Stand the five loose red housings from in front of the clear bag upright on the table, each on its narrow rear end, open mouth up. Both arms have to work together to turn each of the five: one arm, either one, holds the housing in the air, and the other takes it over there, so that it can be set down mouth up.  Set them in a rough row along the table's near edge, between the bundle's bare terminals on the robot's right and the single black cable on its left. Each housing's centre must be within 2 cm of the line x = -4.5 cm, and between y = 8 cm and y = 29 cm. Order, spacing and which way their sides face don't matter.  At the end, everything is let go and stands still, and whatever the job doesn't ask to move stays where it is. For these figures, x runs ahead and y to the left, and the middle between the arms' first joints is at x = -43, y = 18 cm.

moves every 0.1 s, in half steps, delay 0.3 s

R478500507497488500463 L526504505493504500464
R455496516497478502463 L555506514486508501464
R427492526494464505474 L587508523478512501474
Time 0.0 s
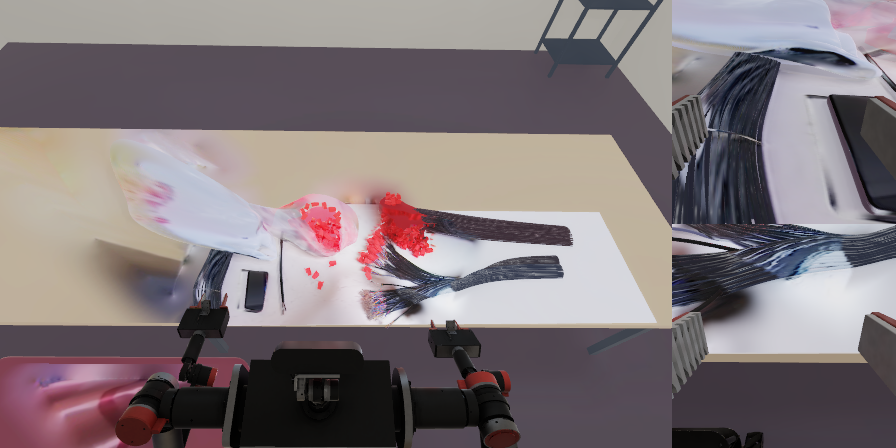C555 R601808361501564577600497501070e616785240 L399803381502535594600496500071e398793242

R405492533491452504486 L610510528473514500486
R397490539495448506495 L620510531470514500495
R391490538498446507500 L629506537468516501500
R390490539500444507500 L628508535470516503500e568508646
R390490539501442512500 L629508537471516501500e572492635
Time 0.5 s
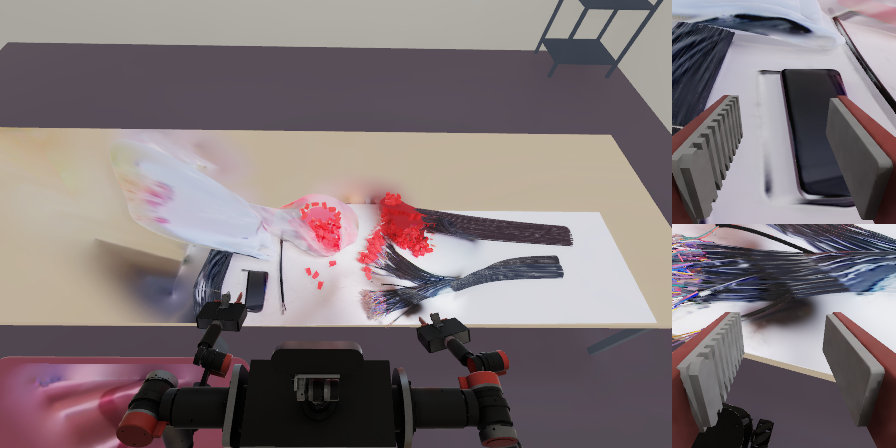C555 R584808366476569569595500532036e624790257 L418807384509554584600497492038e403799260

R390488539502444513500 L629512537468514501500
R388488537505446514500 L629510537471514501500
R388488537507446517500 L628512535472514503500
R388488537510448520500 L628516535472514503500
R389488535511450522500 L617522533476512501500
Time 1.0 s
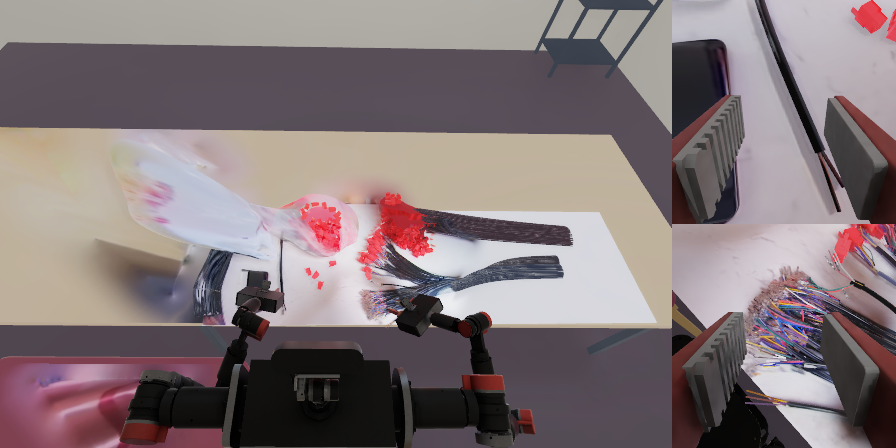C555 R555807376439565545564506576035e624794286 L451813392516578561598496479037e422799294

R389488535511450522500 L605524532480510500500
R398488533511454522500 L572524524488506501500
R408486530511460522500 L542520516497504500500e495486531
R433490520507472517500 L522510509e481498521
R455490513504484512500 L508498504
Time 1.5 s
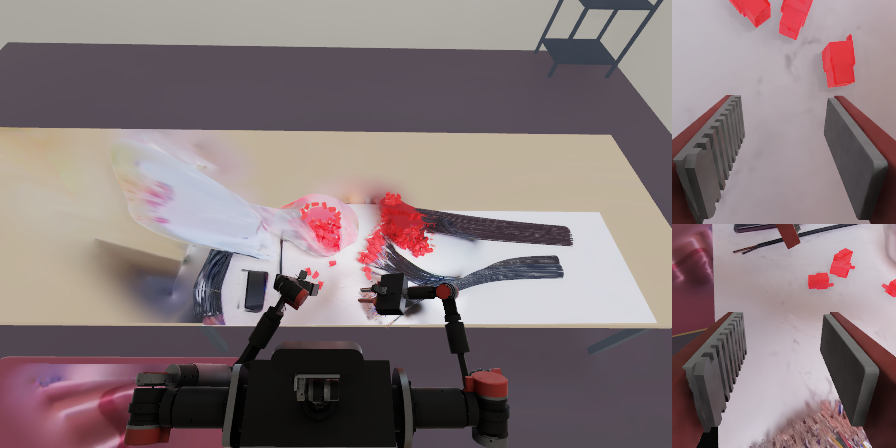C555 R524806386412547511514504599035e610793312 L481821401519590539595492470036e438787314

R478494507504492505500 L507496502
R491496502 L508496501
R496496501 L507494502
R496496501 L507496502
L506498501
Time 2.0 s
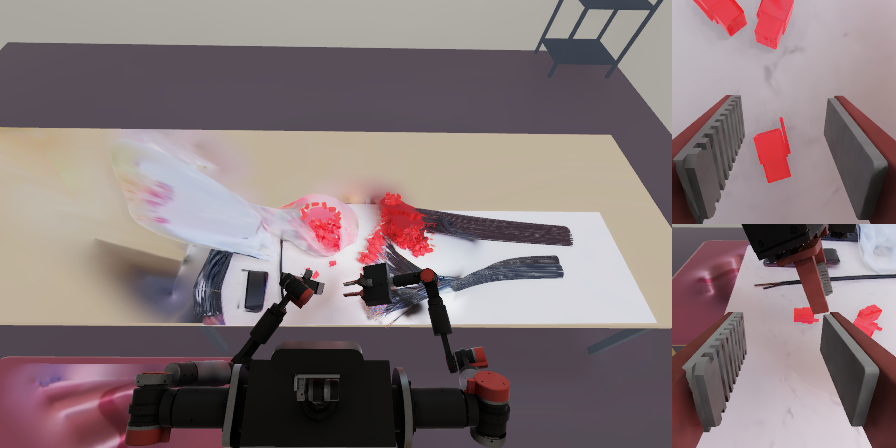C555 R514805389408539499499500600035e600790323 L482824401519591538595492470036e437785317

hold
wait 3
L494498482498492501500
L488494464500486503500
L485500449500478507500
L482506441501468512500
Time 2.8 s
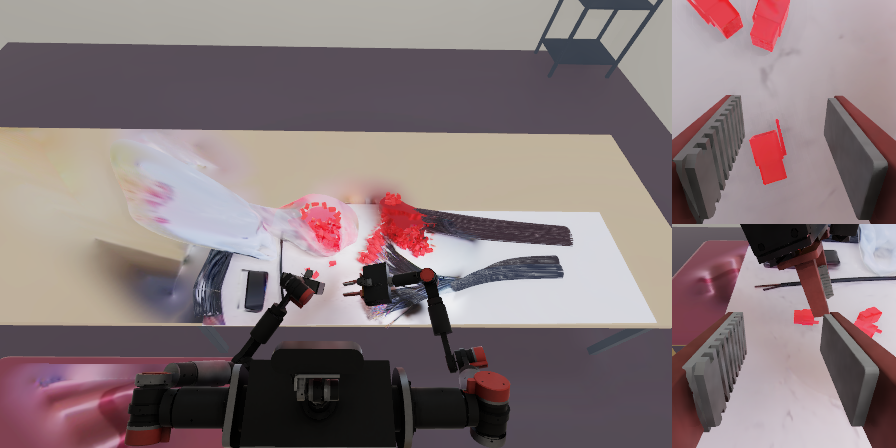C555 R514805389408539499499500600035e600790323 L483823400519590538596492472036e438786316

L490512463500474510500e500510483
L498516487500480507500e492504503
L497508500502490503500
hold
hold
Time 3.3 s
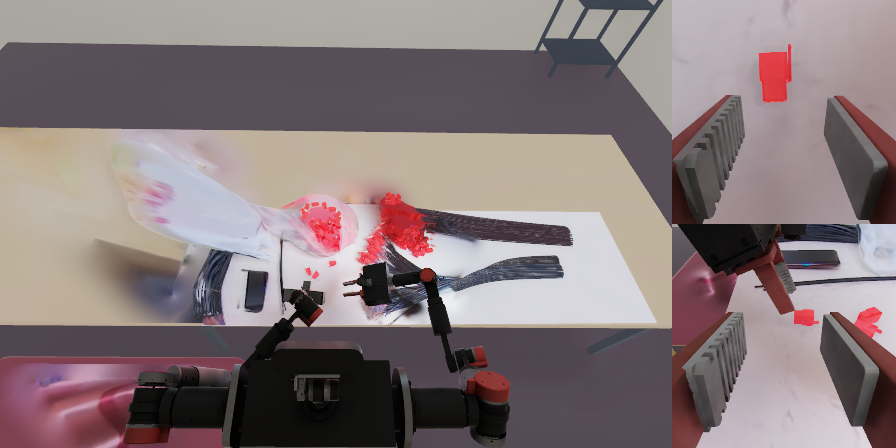C555 R514805389408539499499500600035e600790323 L480825390502591541600499495036e440788309

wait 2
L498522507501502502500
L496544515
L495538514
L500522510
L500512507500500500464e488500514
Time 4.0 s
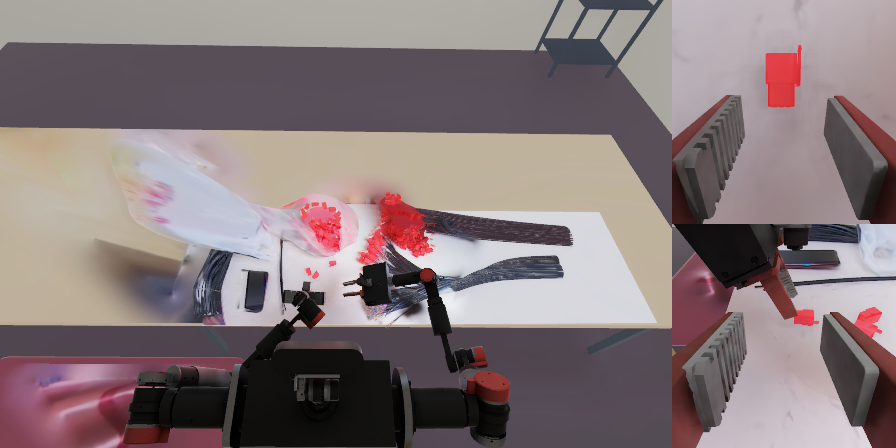C555 R514805389408539499499500600035e600790323 L480828391502590543600500495036e439789310

L500506503500500500464e486500515
L500502503500500500474
L500502500500500500487
L500500500500500500488
L500500500500500500488
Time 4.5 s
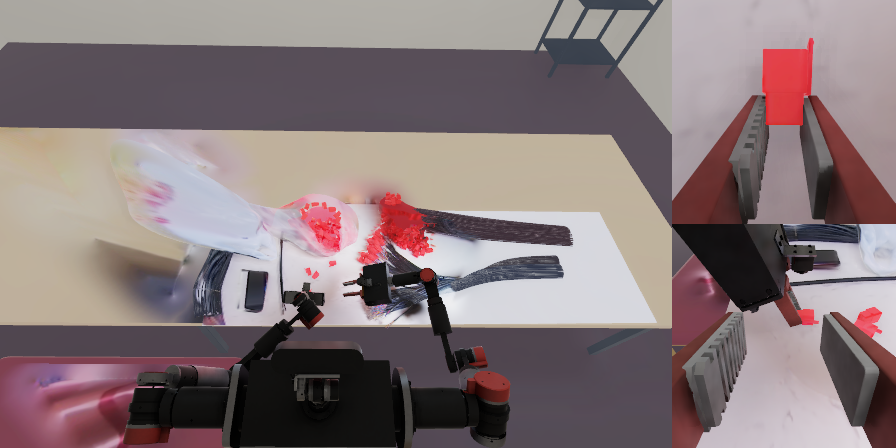C555 R514805389408539499499500600035e600790323 L479833393502591542600500495014e436789311

L500478500499506498488
L502454499499510498490
L510448497501536487490
L521450495502564476490
L521458492507572470490
L523462491512576466490
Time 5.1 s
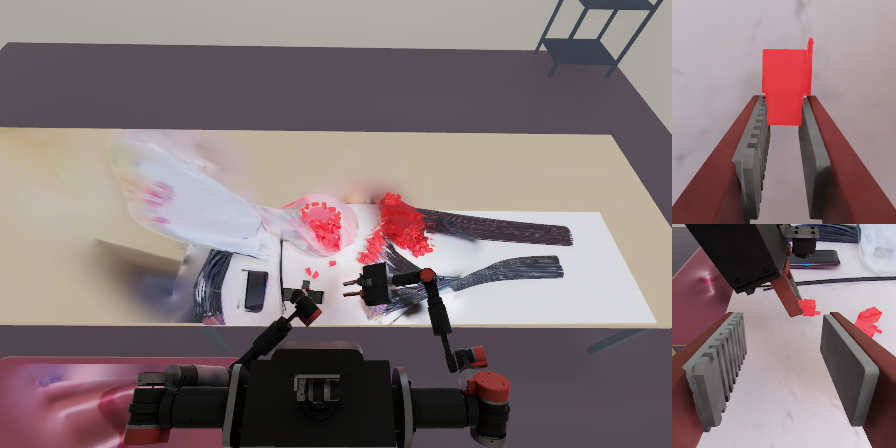C555 R514805389408539499499500600035e600790323 L481825393512590541598496480013e432790313

L524468489520574466490
L526474488524572465490
L527478490529568461490
L527478493531566457490
R477504499 L521486495530556460490
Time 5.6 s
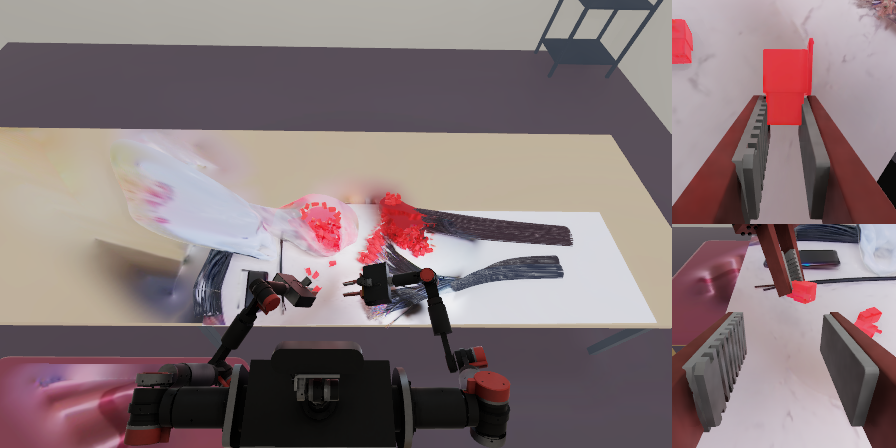C555 R514805389408539499499500600035e600790323 L487816390559576528562480424013e414793316

R452506498498502501500 L518490497532546462490
R452508498 L510496497521532472490
R460512500 L509496498511518482490
R477508499 L504498499506508491490
R494500499
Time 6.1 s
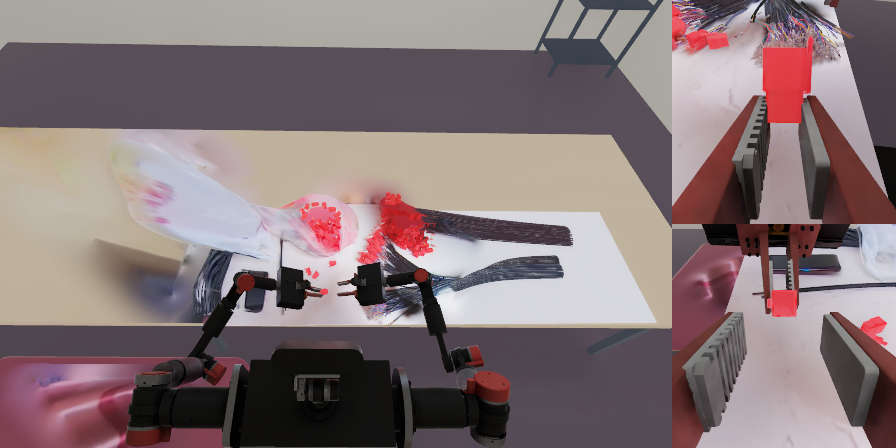C555 R507805389407538499499500600035e597790323 L494813388589545504506496400013e400791321

hold
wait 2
R488506501
R473510500
R476508501
R484506499
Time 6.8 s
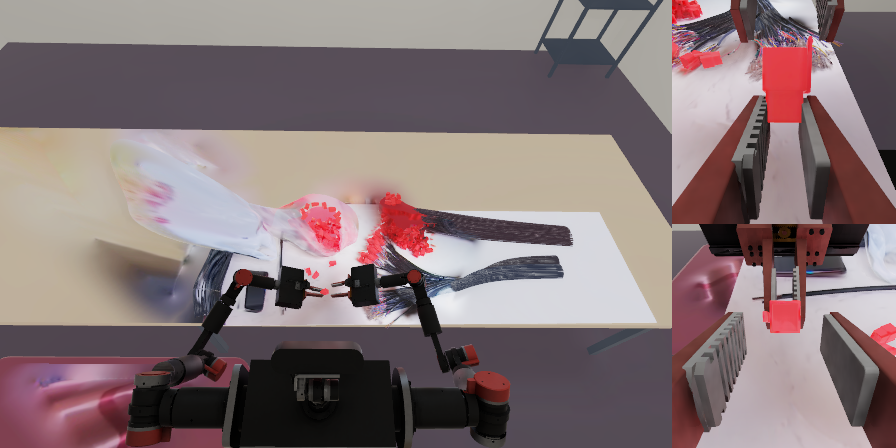C555 R503806388407538499500501600035e594790323 L494813388592539500500500400013e400790322

R492504499500500500465
R493502500500500500465
R496502501500500500475
R500502500500500500483
R500500500502500499482
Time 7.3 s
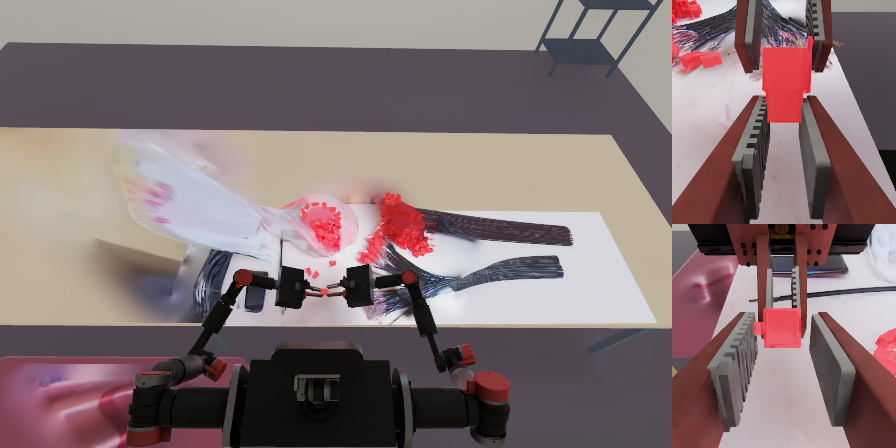C555 R499808388407538499500501600021e591790323 L494813389592539500501500400013e400790322

R500500500502500499483
hold
hold
hold
L500500500500500500522
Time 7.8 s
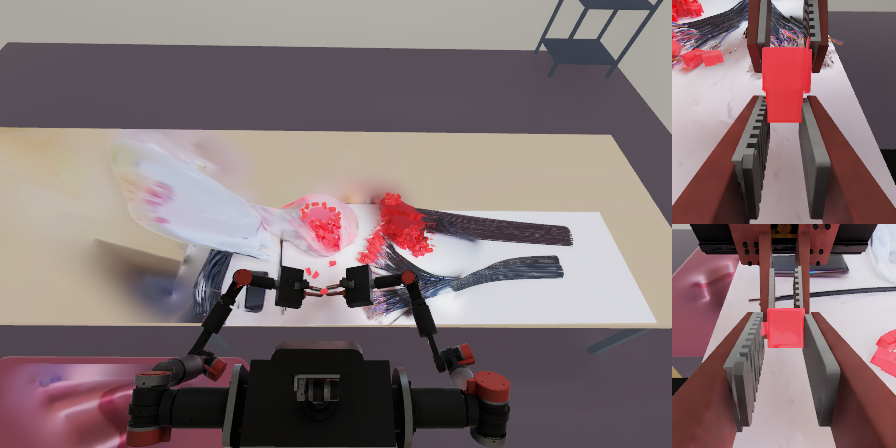C555 R498808388407538499499500600018e591790323 L494813389592539501501500400013e400790322

L500500500500500500522
L496498501500500500516
R502498499 L494498502
R516500495497502490490 L478492501
R531502492496504481490 L460484500
R543518481496510464490 L446470500
R549530472495516446490 L438458501
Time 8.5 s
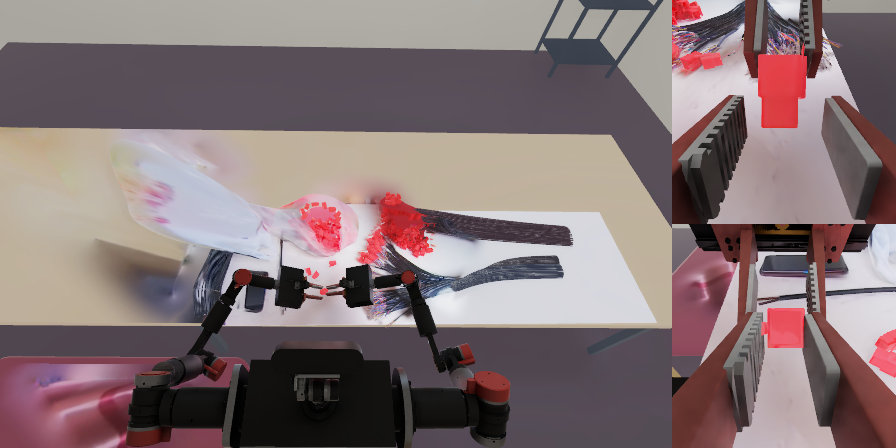C555 R499808388408540500500501600018e591790323 L493812388592539500500500400034e399790323

R552542466496516441490 L456466500
R553552464495516439490 L473476500
R543554468495516439490 L487488499
R532550476495514446490
R516536488497510462490
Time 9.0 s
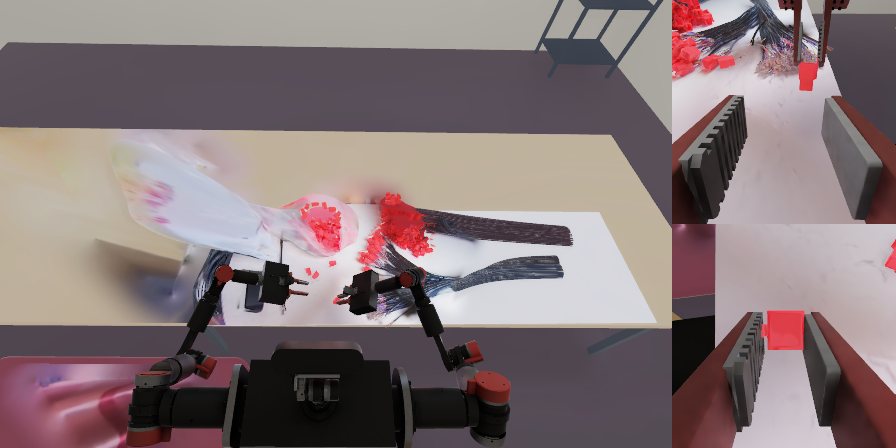C555 R511816381434575506514505599018e597789325 L481804388592539500500500400034e392789322

R505526496498506474490
R502518499499502488490
R500512500
R502508499
hold
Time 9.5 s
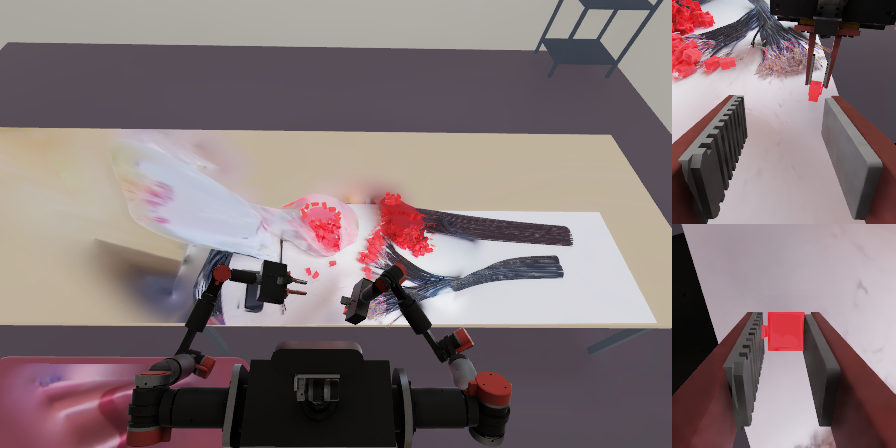C555 R516827377467594508524501597018e591786330 L480802388592539500501500400034e391789322

hold
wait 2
R500500500499500498516
R502500499499500498516
R503500498500500500512
R503496500
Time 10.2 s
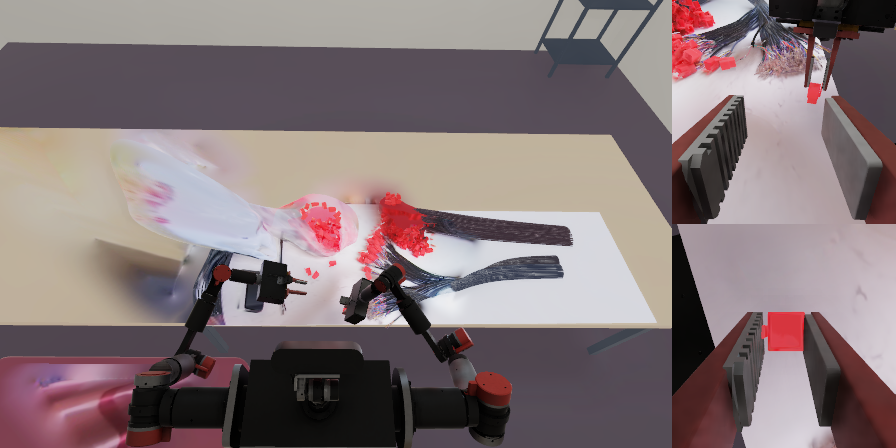C555 R516827377466594508524500597020e591786330 L480802388592539500501500400034e391789322

R511478502500504500500
R518460504500508500500
R538462532500532497500
R555468558500554497500
R563480575503560498494
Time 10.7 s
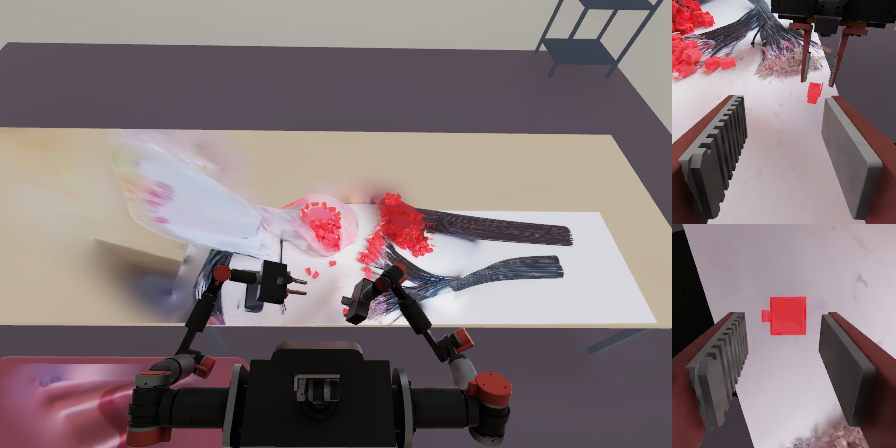C555 R518825377467594508526501596033e591785331 L480802388592539500501500400034e391789322

R567488585504562499494
R566500586504562502500
R563508585505562504500
R552518571508562504500
R539526556509560506500
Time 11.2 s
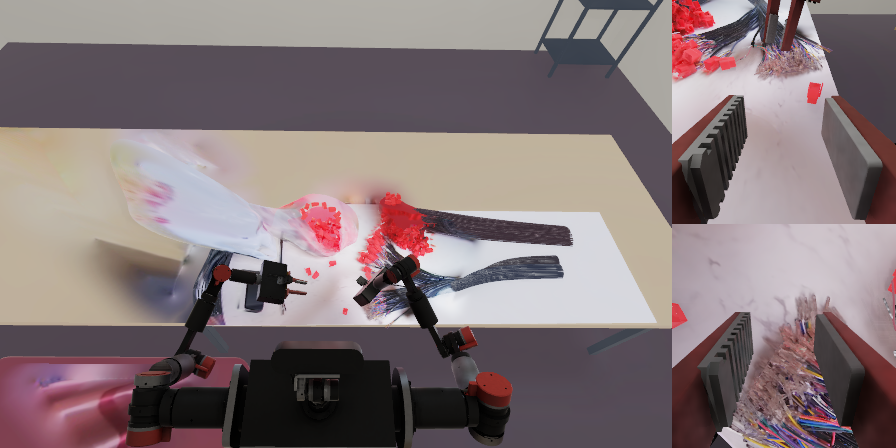C555 R535819397478594526575499567028e593784332 L480802388592539500501500400034e391789322

R522526533506542505500
R506520515505526504500
R501510504501512502500
hold
hold
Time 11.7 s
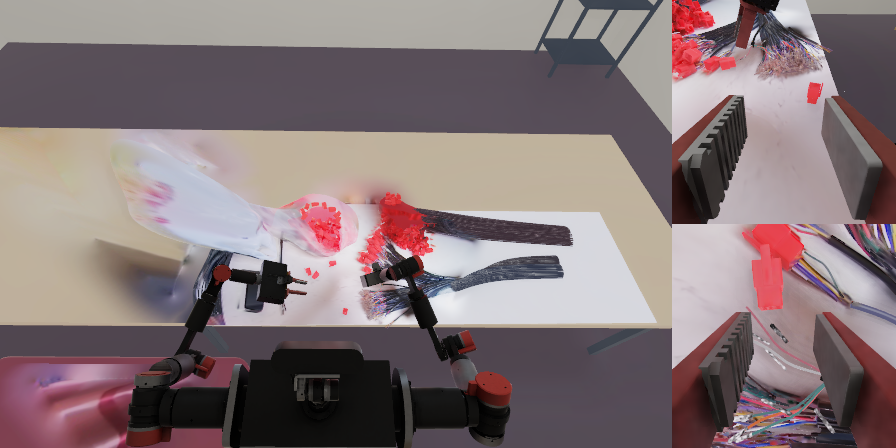C555 R544824411490591540597499526028e592785331 L480802388592539500501500400034e391789322

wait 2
R498494501500488500500
R500488503501476502500
R501498504501480502500
R501510504502486499500
R500506503500494500500
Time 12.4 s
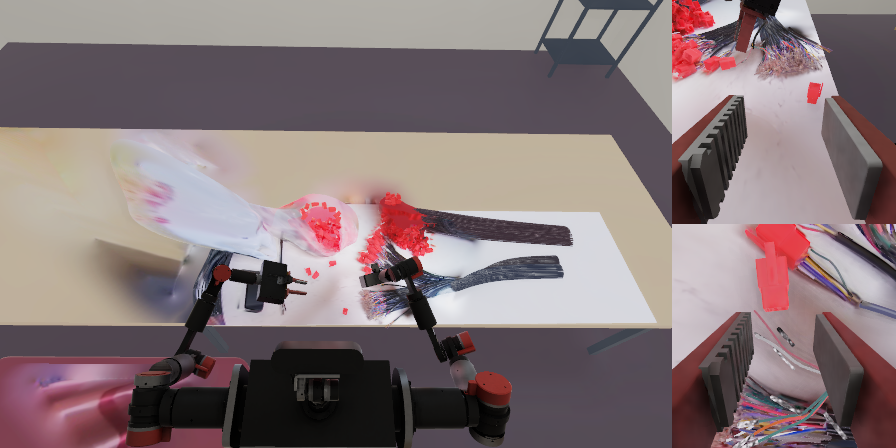C555 R544824410486591539594500533028e592786330 L480802388592539500501500400034e391789322

hold
hold
hold
R494500499500498500500
R490498500500496500500
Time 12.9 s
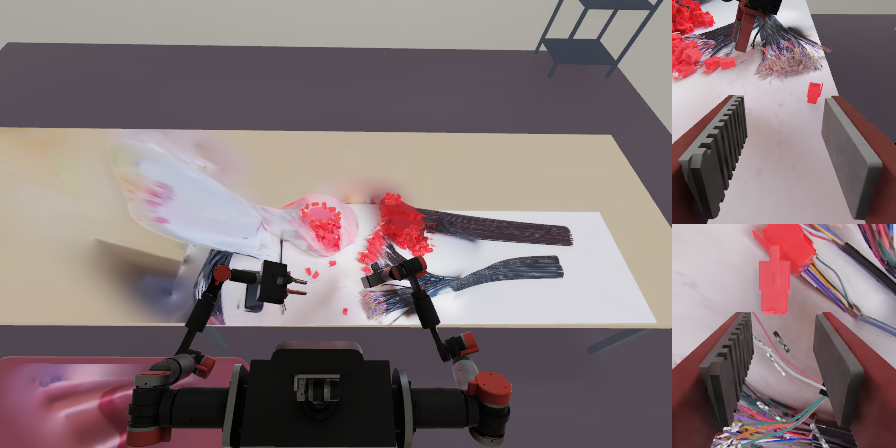C555 R544825411484591538592500539028e594786330 L480802388592539500501500400034e391789322

R493498500
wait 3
R504500499
R510502500
R507502500
hold
hold
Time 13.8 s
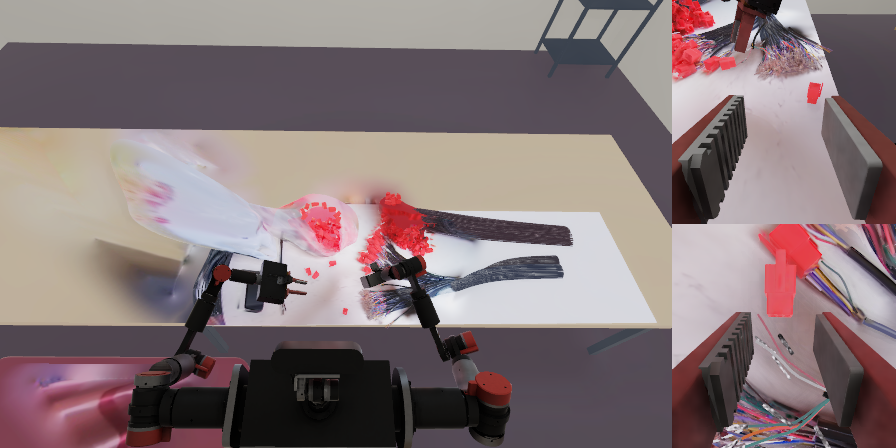C555 R543825411483591538591500540028e594785331 L480802388592539500501500400034e391789322

hold
R501500502
R500502500500502500500
R502502499
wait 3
R497506502
R494510505
R495512506500502500500
R496510505
R495510504
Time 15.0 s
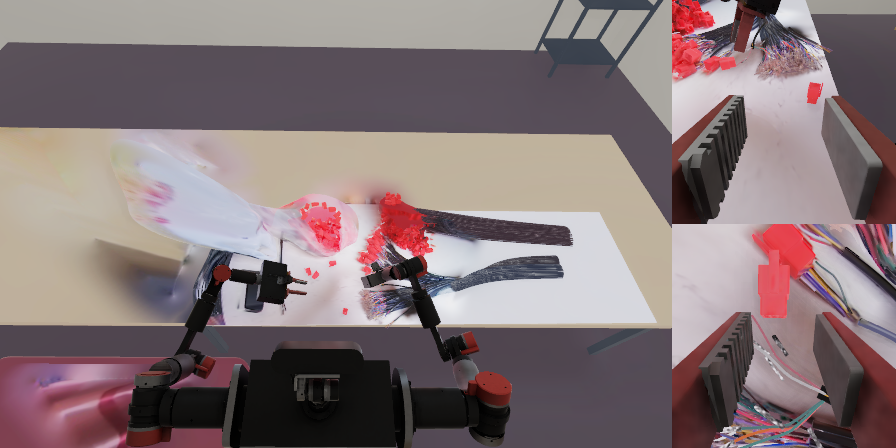C555 R544825412483591539592500540028e594785330 L480802388592539500501500400034e391789322

R500500500
R500500500500500500500
hold
hold
R496490505490504497495
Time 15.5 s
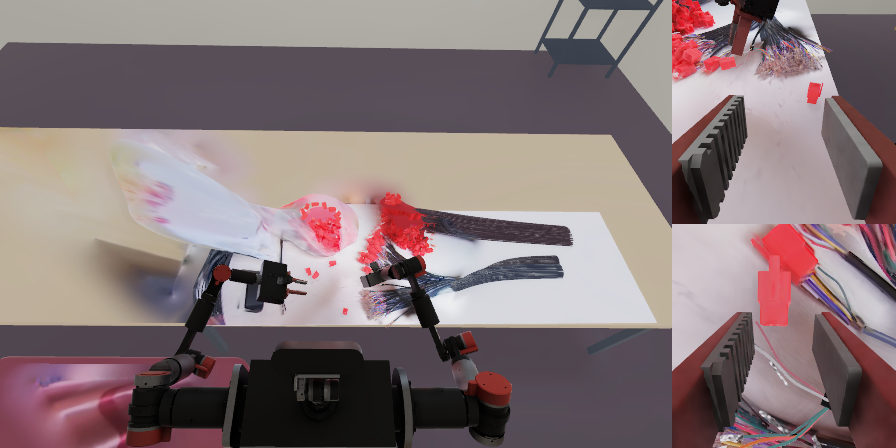C555 R543826413483591539592500540027e592784332 L480802388592539500501500400034e391789322

R494480512482508496495
R489490518471514491500
R485500523463518487500
R487504512473512490500
R496506501484508492500
R499506498492504496500
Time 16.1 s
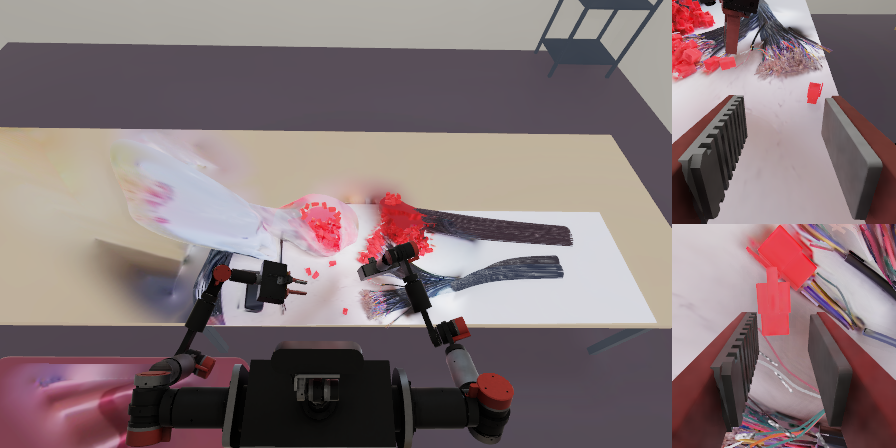C555 R542826415491597523595501532023e586776340 L480802388592539500501500400034e391789322

hold
hold
hold
R500504500
R499508498
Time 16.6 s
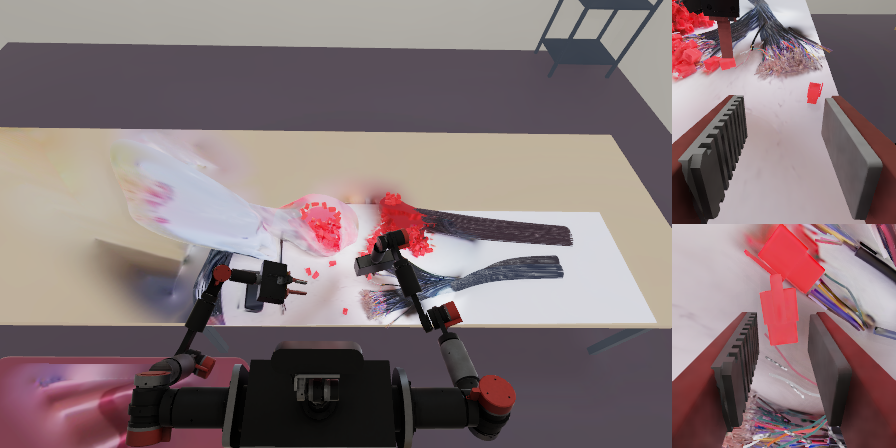C555 R541827416496599513596500527023e578767347 L480802388592539500501500400034e391789322

R499506498
R500506500
R500506500
R499506498
R499506498e487506492
R499506498e486506491
R499506498
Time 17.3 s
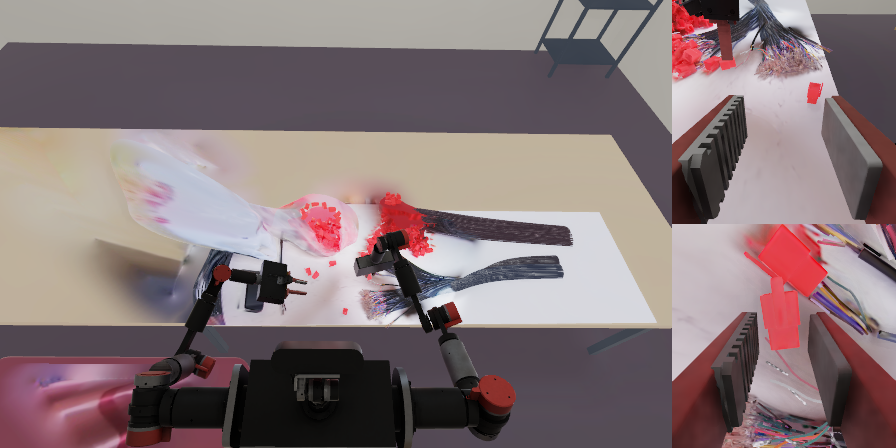C555 R540828416496599513596500527023e578767347 L480802388592539500501500400034e391789322

R500506500
R500504497
R500504497
R502506499
R502506499500500500477
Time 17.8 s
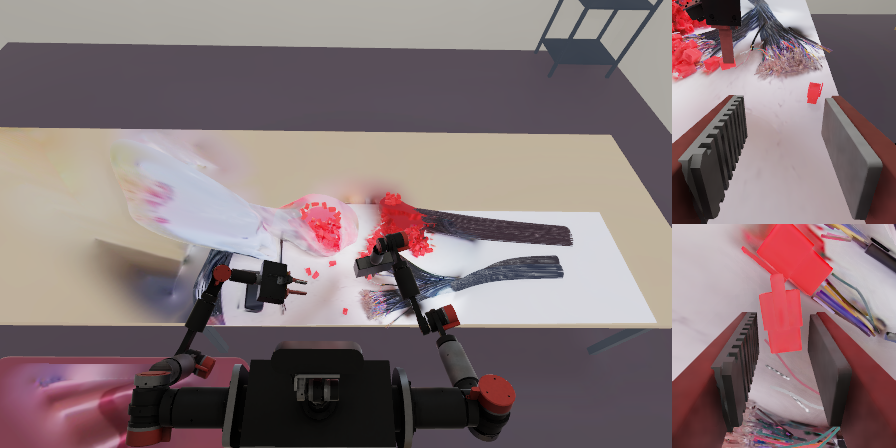C555 R540830415496599513596500527023e576768345 L480802388592539500501500400034e391789322

R500504500500500500477
R500504500500500500484e488504494
R500502500500500500484e488504494
R499502498500500500484
hold
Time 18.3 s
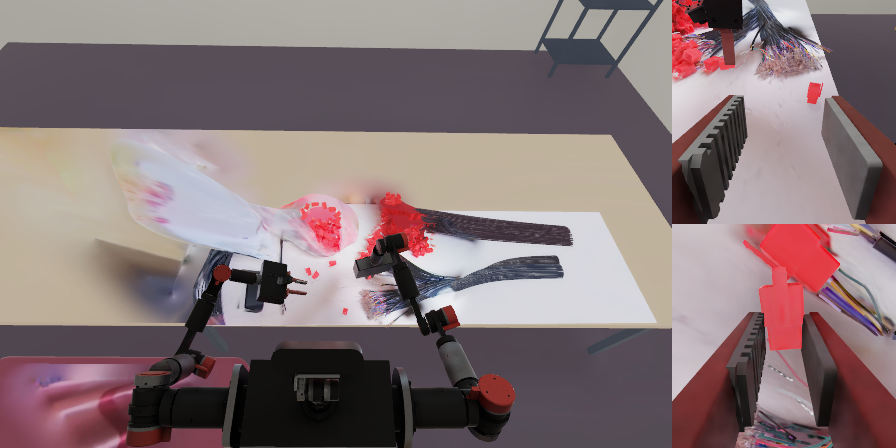C555 R540830415496599513596500527017e576769345 L480802388592539500501500400034e391789322

hold
R498478497500496503490
R494454495500492507490
R466450478505470524490
R442452461510448540490
R429460451516442545490
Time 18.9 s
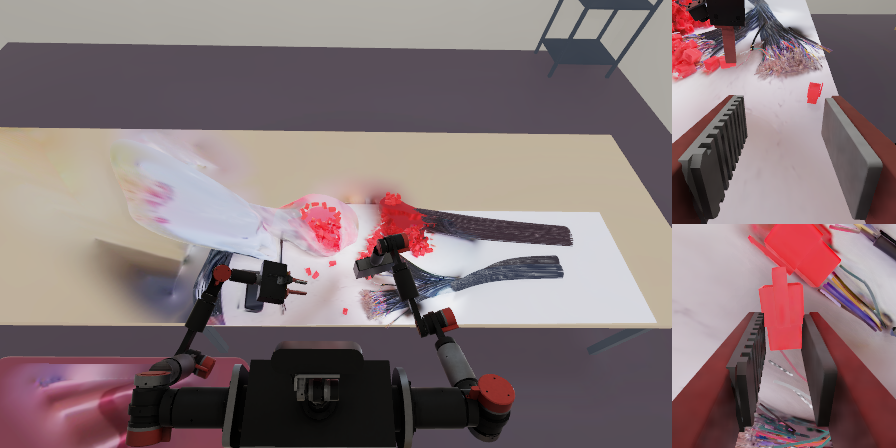C555 R540828414495599513596501530017e576770343 L480802388592539500501500400034e391789322

R424470444519442546490
R416472440522444546490e502550446
R415476441526448545490e494546445
R417482442530450547490
R420482445534450550490
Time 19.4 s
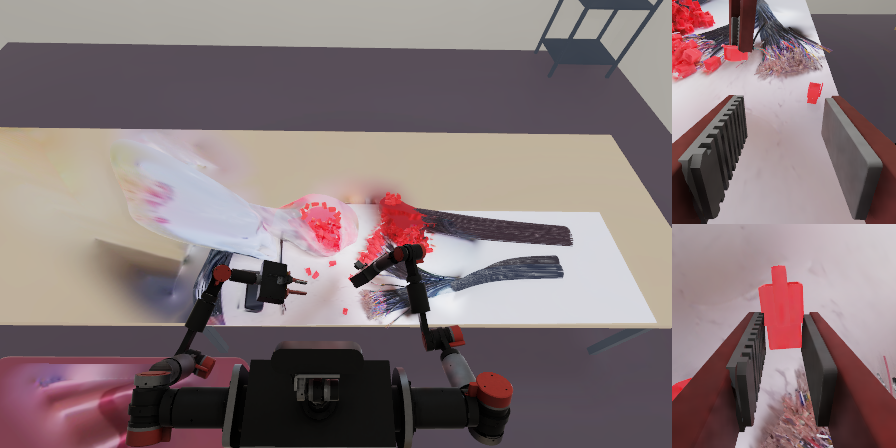C555 R522816403452587512564524573017e581780335 L480802388592539500501500400034e391789322

R435490459536456548490 L526508501501500502500
R449492471536462548490 L551518502
R470498483523474535490 L552518499501500502500
R486500495514486522490 L542516499
R494500499507494510490 L523508501
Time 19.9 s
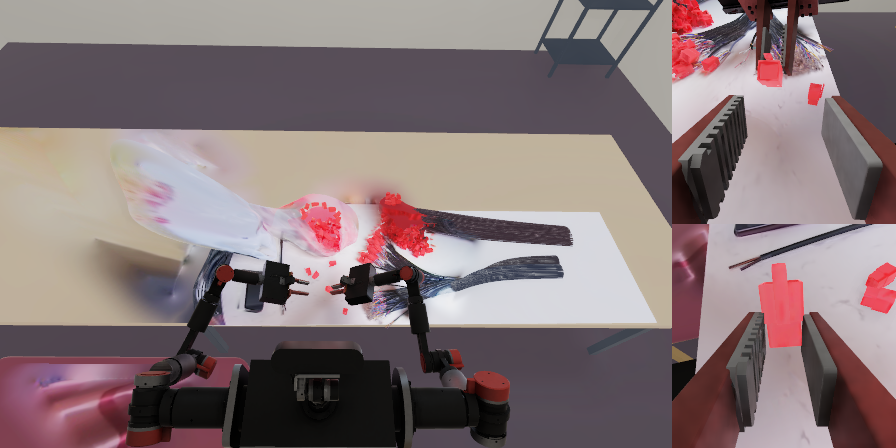C555 R502811390415553504511511599017e581790322 L483804388592539500500500400034e392789322

L506502501
hold
hold
L514508499504498509500
L529518499509496516500
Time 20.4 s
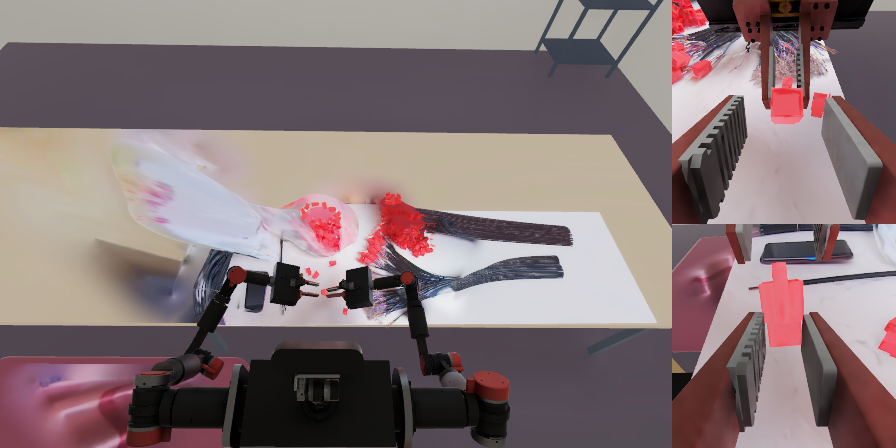C555 R499812388409541499500503600017e580791320 L490806388592540500500500400034e398789323

L525514497507496510500
L513510501505498506500
L510506500502500503466
L507502500500500500466
L503502500500500500476
L500500500500500500485
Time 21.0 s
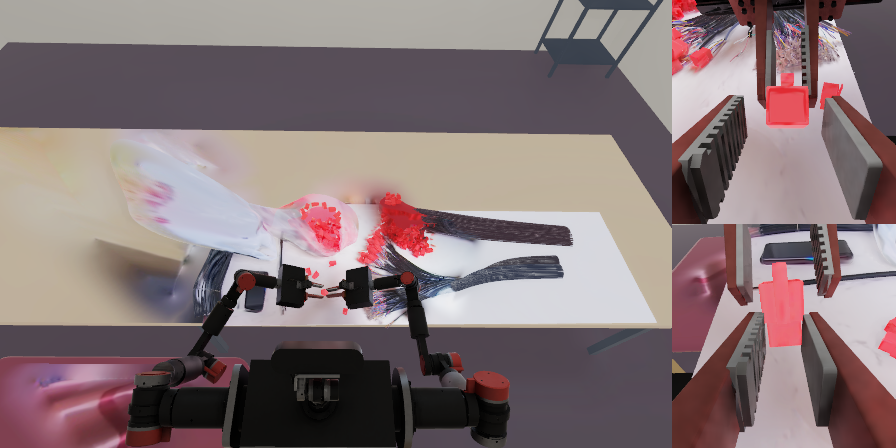C555 R499812388409541499500503600017e580791320 L495810388588547505503506400029e400790322

L500500500500500500485
L500500500500500500485
R500500500501500502518
R503500500500500500518
R504498499500500500512
R506498501 L498500501
R522490499506504498500 L478500494498496507490
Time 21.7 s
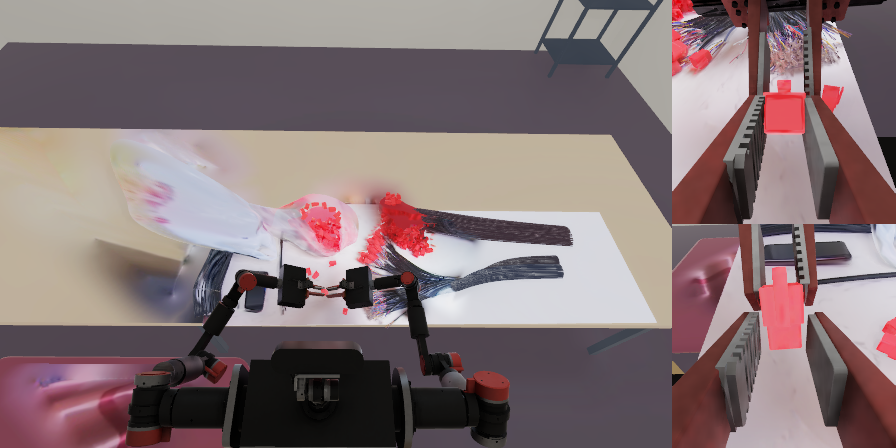C555 R499812388408540499500503600027e581791320 L495810388588547505503505400016e400790322

R537482500514506495500 L459502485496492515490
R529482496538518484500 L437528472493486530490
R514480492559528476500 L423548460490480540490
R500472483569530469500 L424562461491478542490
R491470474569532462500 L432568461490478540490
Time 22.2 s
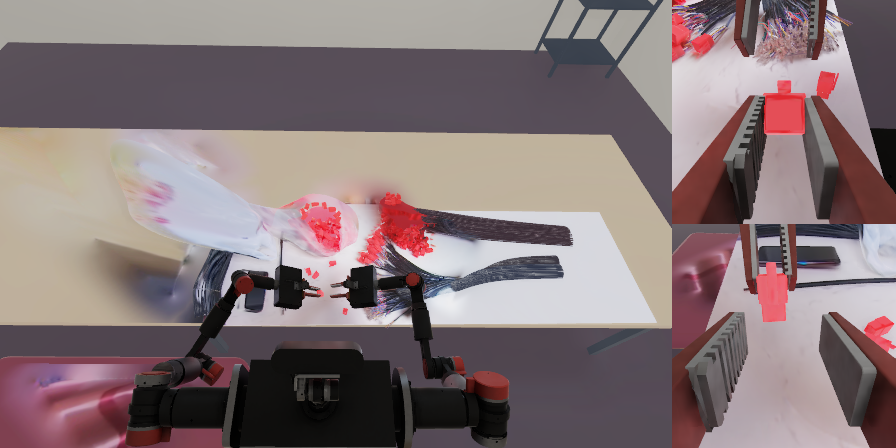C555 R503808389410543508505492600033e582793315 L490810386583555508507503400016e398791320

R479468468559528462500 L457558475492482533490
R472468469552526462500 L480544490495488524490
R478478477534518472500 L493526498498494511490
R484482482521510482500 L499518498
R492492493511504492500 L500510500
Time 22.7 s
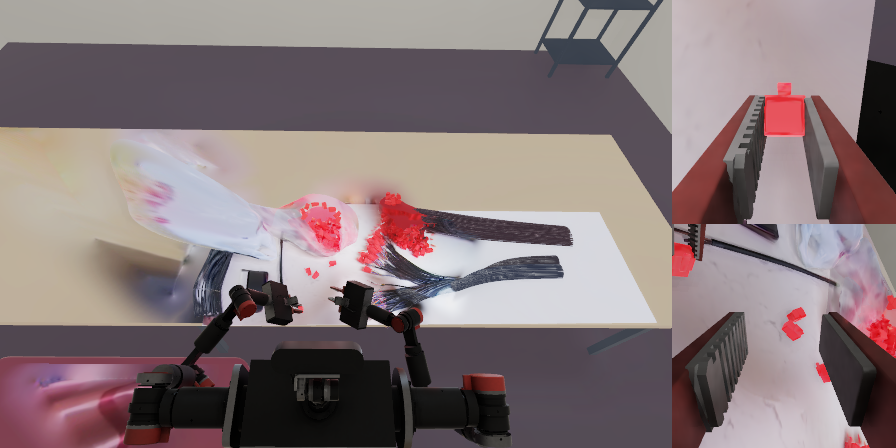C555 R501800383438549562516431570033e580801287 L473826377556581515526500403016e393794313

hold
hold
hold
hold
L500500500500500500519
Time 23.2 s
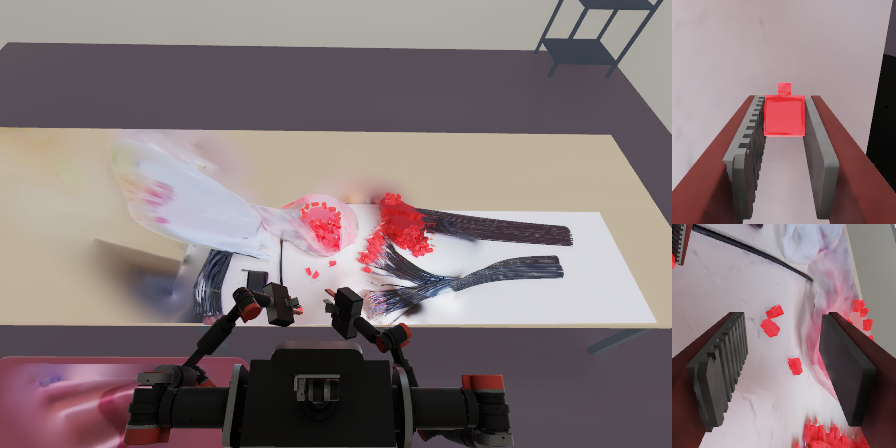C555 R498797380444547569513423563033e574800279 L473828377555582516527500404017e394795313

L500498500500500500519
L499498498500500500513
L496496498
L490480503
L485464506502498499500
L514466542508490494500
